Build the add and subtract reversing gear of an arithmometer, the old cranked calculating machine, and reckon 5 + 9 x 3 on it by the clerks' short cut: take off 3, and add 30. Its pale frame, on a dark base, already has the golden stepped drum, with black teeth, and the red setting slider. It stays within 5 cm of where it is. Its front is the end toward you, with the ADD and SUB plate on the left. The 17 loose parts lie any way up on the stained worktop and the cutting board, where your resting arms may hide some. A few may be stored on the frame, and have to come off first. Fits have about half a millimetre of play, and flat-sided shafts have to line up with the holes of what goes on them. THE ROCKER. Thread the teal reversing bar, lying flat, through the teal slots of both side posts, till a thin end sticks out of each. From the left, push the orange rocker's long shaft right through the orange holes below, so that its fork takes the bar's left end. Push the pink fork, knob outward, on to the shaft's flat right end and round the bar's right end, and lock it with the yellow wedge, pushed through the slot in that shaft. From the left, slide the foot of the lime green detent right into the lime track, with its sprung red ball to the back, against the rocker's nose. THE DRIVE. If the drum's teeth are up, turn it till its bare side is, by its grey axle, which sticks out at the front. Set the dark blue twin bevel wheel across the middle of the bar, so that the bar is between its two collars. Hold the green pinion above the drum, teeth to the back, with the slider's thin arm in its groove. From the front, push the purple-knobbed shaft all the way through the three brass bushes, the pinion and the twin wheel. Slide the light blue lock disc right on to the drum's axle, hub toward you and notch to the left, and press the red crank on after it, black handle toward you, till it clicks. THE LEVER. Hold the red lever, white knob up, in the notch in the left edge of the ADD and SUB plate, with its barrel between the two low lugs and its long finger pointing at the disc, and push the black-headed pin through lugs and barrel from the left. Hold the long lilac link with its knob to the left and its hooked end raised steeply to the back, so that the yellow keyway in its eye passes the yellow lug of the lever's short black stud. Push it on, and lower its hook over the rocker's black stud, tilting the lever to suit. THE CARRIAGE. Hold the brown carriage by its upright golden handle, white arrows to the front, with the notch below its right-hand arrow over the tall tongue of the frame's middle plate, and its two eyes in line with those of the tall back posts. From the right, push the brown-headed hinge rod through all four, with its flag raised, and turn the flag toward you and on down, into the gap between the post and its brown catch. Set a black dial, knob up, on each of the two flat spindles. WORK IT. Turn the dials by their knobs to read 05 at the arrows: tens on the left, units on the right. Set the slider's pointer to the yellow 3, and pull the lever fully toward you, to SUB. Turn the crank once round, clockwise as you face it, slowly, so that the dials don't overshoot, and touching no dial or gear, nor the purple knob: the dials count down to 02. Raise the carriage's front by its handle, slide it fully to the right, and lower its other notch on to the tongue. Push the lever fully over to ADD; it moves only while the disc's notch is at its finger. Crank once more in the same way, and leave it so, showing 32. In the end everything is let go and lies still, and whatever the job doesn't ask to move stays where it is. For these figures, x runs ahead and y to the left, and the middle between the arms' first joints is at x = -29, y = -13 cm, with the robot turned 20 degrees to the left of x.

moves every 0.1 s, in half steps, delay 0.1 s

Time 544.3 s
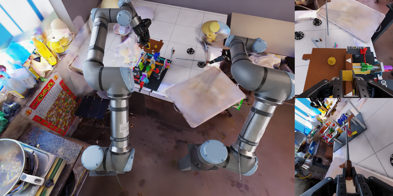C562 R610730443411544488528573562017 L500707464545587479457500409021

R493500505506510508490
R493500505506510508490
R493500505506510508490
R493500505506510508490
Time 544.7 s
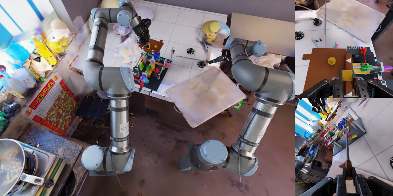C562 R609730444409541493528573563017 L500707464545587479457500409021

R493500505506510508490
R493500505505510507490
R493498505503510508490
R493498505503510508490
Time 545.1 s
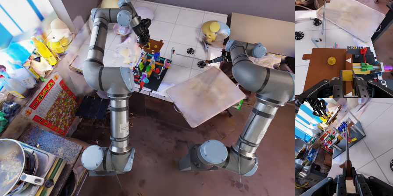C562 R608730445408538498528572564017 L500707464545587479457500409021

R493500505503510508490
R495500503503508505490
R496500502502506504490
hold
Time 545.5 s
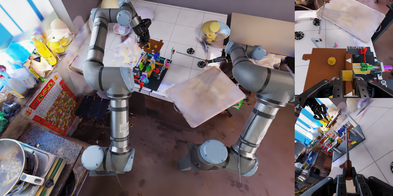C562 R608730445406535502528572564017 L500707464545587479457500409021

hold
hold
hold
hold
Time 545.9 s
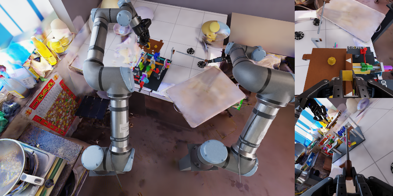C562 R607730445406534503529572564017 L500707464545587479457500409021

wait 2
R496500502 L499512501
R492502503 L499522501
R490502505 L499524501
R486502506 L499528501
